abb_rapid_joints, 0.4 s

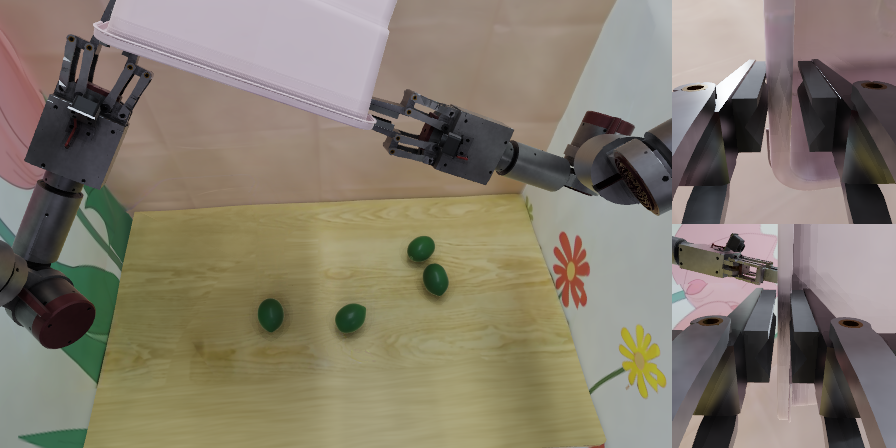R joints 17 93 59 74 -36 -120 -6, 456 -39 574, 14 92 37, 46 -40 79, 8. L joints 153 -89 77 108 24 -118 44, 525 212 681, 59 -52 62, -21 -84 -50, 16. Camera 13 43 993, 55 -6 -83, -11 -99 0
T_ROB_R: MoveAbsJ [17.4,93.0,58.9,74.0,-36.3,-119.5,-5.6], vmax, fine, tool0;
T_ROB_R: g_MoveTo 7.8;
T_ROB_L: MoveAbsJ [152.5,-88.9,77.4,108.0,23.5,-117.6,44.1], vmax, fine, tool0;
T_ROB_L: g_MoveTo 16.2;

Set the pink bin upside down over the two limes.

T_ROB_R: MoveAbsJ [17.4,93.0,58.9,73.8,-36.3,-119.2,-5.5], vmax, fine, tool0;
T_ROB_R: g_MoveTo 0.0;
T_ROB_L: MoveAbsJ [152.8,-88.5,76.4,107.9,24.4,-117.5,44.7], vmax, fine, tool0;
T_ROB_L: g_MoveTo 37.1;
